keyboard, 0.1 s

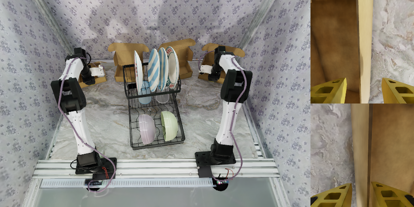R 375 814 672, 9 97 24, 28 -25 93, 19. L -422 788 641, -10 96 27, 31 29 -90, 36. Camera 852, -1 86 50, 100 1 0

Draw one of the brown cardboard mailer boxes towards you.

R> x1 L> r1 w1
